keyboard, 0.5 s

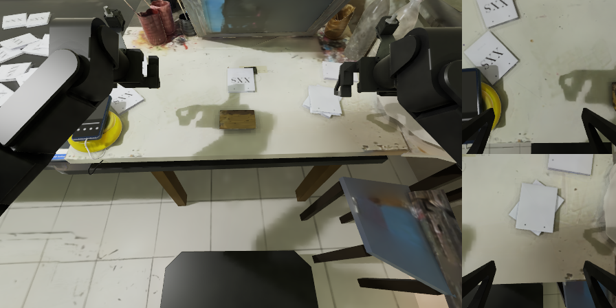R 293 336 364, 1 88 47, 100 -1 0, 97. L -225 332 386, -1 88 47, 100 0 2, 99. Base. Camera 482, 0 86 50, 100 0 0

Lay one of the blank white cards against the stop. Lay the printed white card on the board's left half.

R> x1 B 26 -3 0.2
